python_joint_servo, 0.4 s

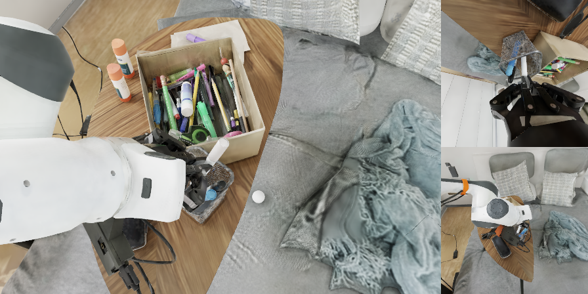R joints -25 30 29 -92 25 137 -59, 768 77 137, 38 50 -78, -70 70 11, 10. Camera 846 -137 648, -10 44 -89, 98 21 0
arm.servo_j([-0.437, 0.518, 0.505, -1.607, 0.437, 2.397, -1.033])
arm.gripper.move(0.010)

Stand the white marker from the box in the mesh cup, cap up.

arm.servo_j([-0.458, 0.527, 0.527, -1.655, 0.463, 2.433, -1.105])
arm.gripper.move(0.000)
